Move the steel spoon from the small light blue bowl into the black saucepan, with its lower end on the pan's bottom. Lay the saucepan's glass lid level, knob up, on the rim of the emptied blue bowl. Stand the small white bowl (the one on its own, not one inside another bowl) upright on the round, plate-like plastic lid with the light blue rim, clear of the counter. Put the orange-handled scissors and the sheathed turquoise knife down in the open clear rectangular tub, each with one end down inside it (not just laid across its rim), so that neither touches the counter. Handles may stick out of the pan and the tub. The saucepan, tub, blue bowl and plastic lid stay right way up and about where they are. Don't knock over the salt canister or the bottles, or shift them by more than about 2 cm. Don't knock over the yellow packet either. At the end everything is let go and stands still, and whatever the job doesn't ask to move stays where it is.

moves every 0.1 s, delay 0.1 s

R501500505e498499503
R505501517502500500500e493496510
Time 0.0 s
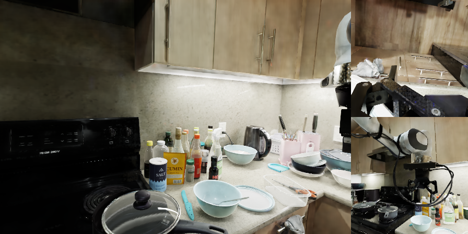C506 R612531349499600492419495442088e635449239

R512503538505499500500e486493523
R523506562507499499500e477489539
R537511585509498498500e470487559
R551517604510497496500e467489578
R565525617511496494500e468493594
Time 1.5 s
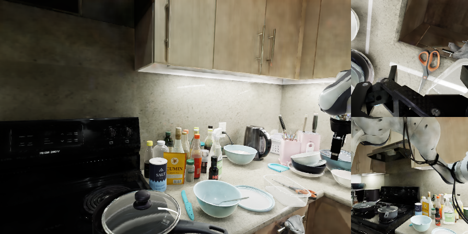C506 R678559421521594526430533436088e630459299

R602560552506492488500e533554567
R591557542505493490500e533553558
R572546533505494492500e529547545
R547530527504495494500e521535530
R525514522503496497500e513522518
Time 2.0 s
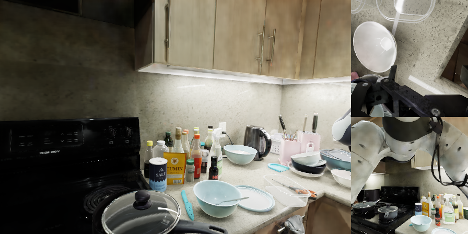C506 R707578429530590531439543434088e638470314

R510502518502497499500
R503496515502498500500
R502495512
R502497509
R502499507
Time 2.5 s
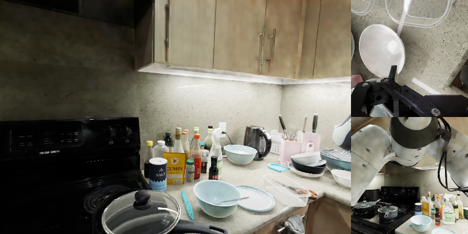C506 R709578432531589533440545434088e640474317

R502500506
R502501504
R502501502
hold
hold
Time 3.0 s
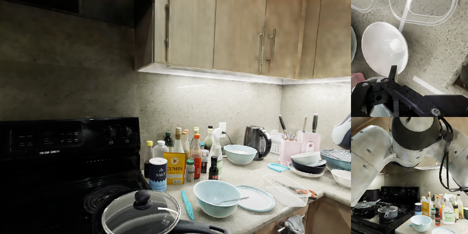C506 R709579433531589534441545434088e640475318

hold
hold
hold
R506508509500500500460
R514516520500500500460
R518521526500500500460
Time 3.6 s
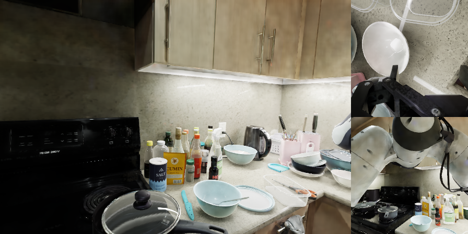C506 R710579435530589534441545434076e641477319

R520527529500500500465
R519529527500500500474
R514522522500500500483
R512520518500500499492
R509516515
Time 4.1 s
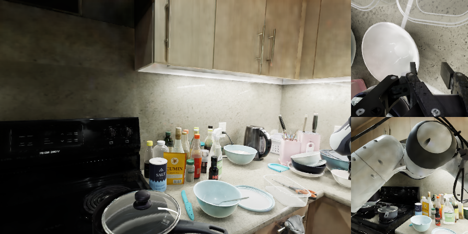C506 R716589442530589534440545434040e646488325

R507514513
R506511511
R505510509
R505509508
R504509507
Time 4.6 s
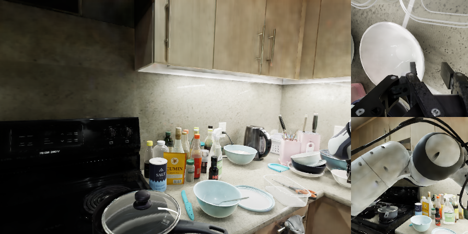C506 R718593445530589534441545434040e647493327

R504509506
R504509506
R503507506
R502504505
R501502504
